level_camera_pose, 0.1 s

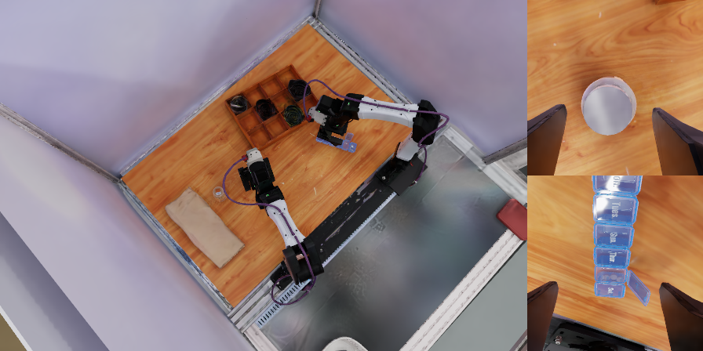R 306 1369 518, -14 99 -1, 26 5 96, 80. L -21 1364 346, -28 71 64, 91 0 40, 63. Camera 1467, 1 97 24, 100 -1 0
R576842380486599499526505596080 L495841337472571564591500540063

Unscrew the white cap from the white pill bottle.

L494843337472572563591500541061
